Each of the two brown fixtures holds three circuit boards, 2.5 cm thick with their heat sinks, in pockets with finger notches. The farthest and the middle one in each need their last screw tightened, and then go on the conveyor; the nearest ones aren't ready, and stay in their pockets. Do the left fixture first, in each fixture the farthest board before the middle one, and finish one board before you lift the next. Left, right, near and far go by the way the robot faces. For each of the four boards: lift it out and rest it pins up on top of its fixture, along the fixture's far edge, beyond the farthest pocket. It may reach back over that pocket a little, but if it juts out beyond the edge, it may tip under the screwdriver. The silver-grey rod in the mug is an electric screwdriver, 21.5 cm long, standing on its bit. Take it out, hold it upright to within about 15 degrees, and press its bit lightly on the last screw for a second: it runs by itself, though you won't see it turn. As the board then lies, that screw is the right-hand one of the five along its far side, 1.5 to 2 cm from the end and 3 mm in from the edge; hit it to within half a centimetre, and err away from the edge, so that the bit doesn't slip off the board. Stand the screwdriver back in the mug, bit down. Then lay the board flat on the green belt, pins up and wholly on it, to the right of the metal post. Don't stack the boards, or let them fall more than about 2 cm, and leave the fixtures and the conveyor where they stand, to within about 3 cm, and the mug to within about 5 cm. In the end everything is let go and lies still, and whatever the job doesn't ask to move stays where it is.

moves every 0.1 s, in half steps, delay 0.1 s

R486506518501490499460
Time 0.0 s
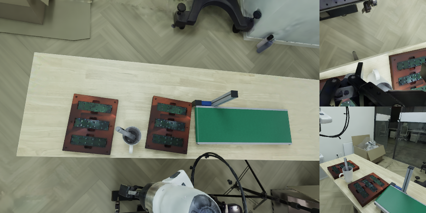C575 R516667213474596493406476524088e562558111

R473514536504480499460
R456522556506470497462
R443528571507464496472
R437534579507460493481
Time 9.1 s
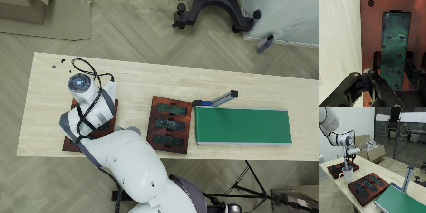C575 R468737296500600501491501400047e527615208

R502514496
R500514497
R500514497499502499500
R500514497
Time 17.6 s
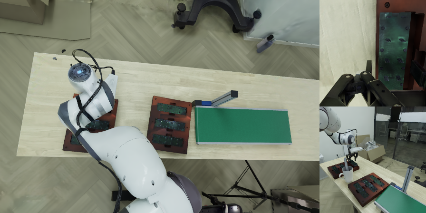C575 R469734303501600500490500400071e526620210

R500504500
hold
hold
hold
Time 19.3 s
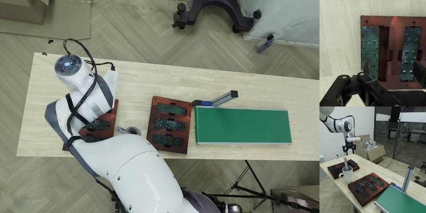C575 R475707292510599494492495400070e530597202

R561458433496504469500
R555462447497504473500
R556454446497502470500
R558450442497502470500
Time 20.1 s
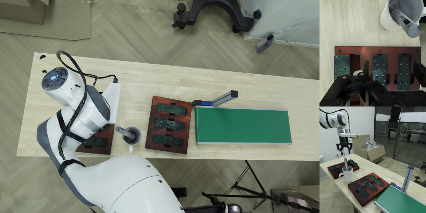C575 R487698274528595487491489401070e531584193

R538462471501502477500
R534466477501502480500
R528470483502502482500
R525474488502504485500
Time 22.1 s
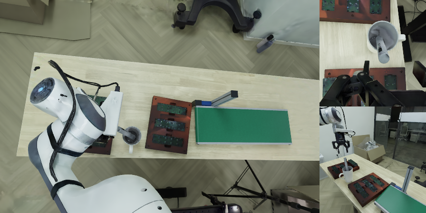C575 R495689265542590486488490401070e531578187

R497506506
R498508504
R497508503
R499506501
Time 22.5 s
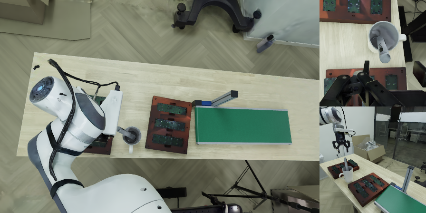C575 R495690266542590486488490401070e530578187

R499504501
hold
hold
hold
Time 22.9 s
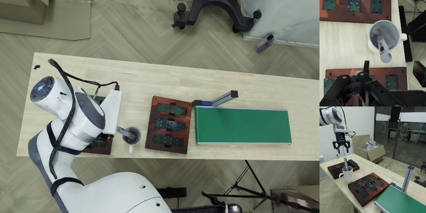C575 R494690266542590485488490401070e530579188

hold
R511522498
R523544495499500499500
R533564492
R536576489
R532572490
R526562490
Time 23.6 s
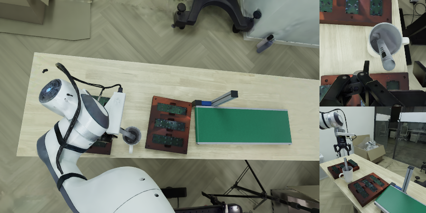C575 R499699265544588483487487402070e530581190

R522548491
R517538492
R512526492
R506516495
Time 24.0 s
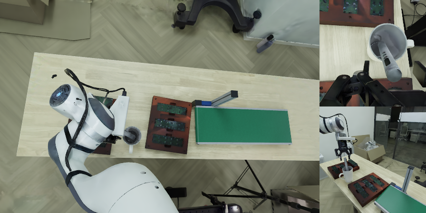C575 R501705265544588483488487402070e530582191

R504510496504500504460
R503508497504500504460
R503508497504500504460
R503508497504500504460
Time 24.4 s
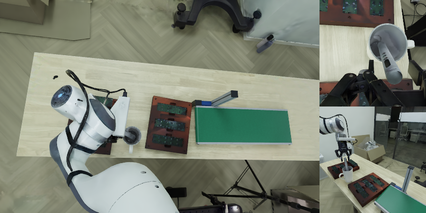C575 R501705264544588483488487402048e530582191

R504506496503500503460
R504500496503500503461
R503496497503500500470
R503492497503500500479
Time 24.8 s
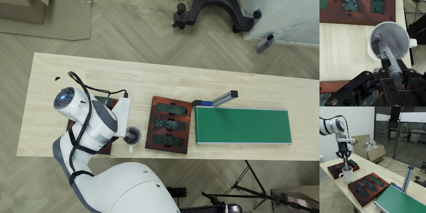C575 R502707264542589484488488401022e531582191

R501492499500500500478
R501494499500500500478
R500496500
hold
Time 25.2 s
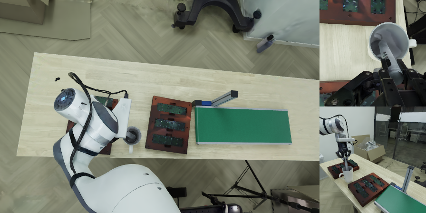C575 R502706264542589485488489401022e531581191

hold
hold
R501470499501500504490
R506440497502500509490
R509394495504500516490
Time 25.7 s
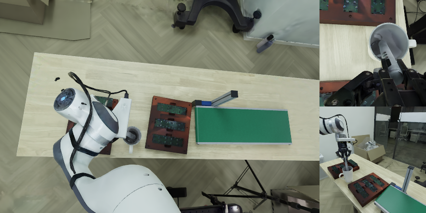C575 R502704265542590486488490401022e533579188

R510360491506500522490
R511338482506498527490
R511330476504498529490
R511332471504498529490
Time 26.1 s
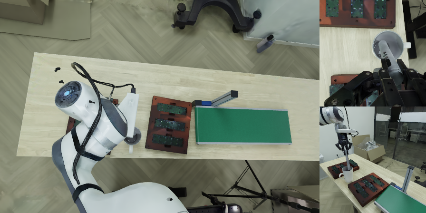C575 R504683267532594491488494401022e539570179

R511338471503498527490
R499368490503496527490
R485396511503496527490
R469452537502496523490
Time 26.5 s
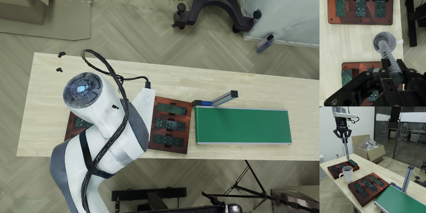C575 R506662266521598496488498401022e545562168

R456496556501496518490
R444524578502496517490
R435540592502496517490
R430546602502496517490
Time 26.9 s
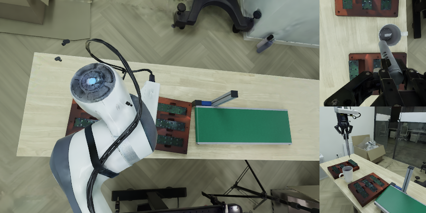C575 R503659273514599500489501401022e546562169

R432546603502496517490
R431544606502496517490
R433542607502496517490
R431540606502496517490
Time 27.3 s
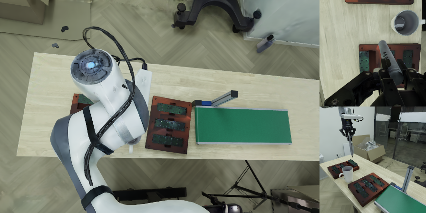C575 R497665285509600503489504401022e542568179

R430542607502496517490
R431542606502496517490
R435542600502496517490
R444534581501498516490
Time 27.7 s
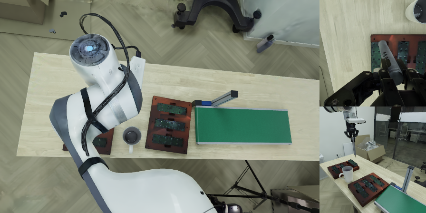C575 R490670297504600505489506401022e539575188

R450538567498498513490
R455538555497496511490
R461538546497496511490
R464538538495496510490
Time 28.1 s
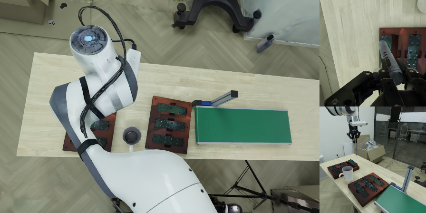C575 R487674304502600506489506401022e537582194

R467532532497496508490
R472530526497496508490
R474528519495496507490
R477528516495498507490
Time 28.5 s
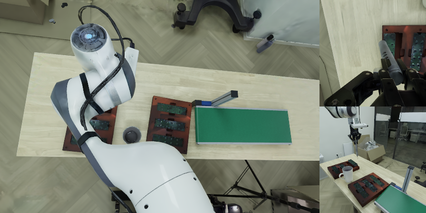C575 R486678306502600506489506401022e536585197

R477528513495498507490
R478528512495498507490
R478522512495498507490
R478516512495498507490
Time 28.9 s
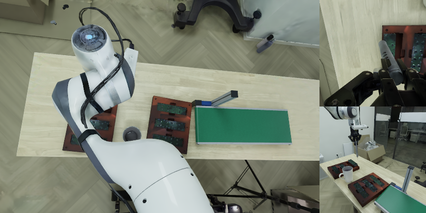C575 R486680306502600505489505401022e536587198

R478512512495498507490
R480510510495498507490
R480510508495496507490
R480512508495496507490
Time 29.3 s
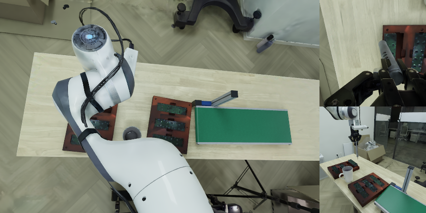C575 R485681307501600505489505401022e536588198

R484510506497498506490
R490506507
R497500503
hold
